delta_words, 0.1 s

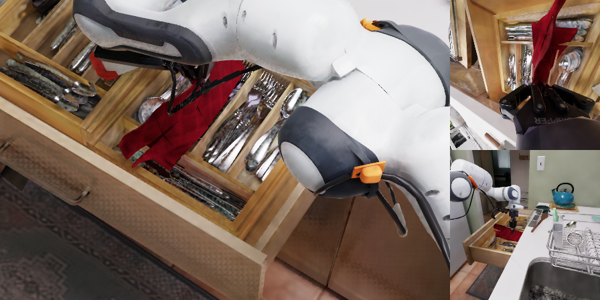R -38 1112 795, 40 90 -19, -77 44 46, 10. Camera 1027, 0 86 52, 100 0 0

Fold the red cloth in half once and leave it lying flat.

R left 7 down 11 away 8 tipaway 1 tipleft 1 close 10
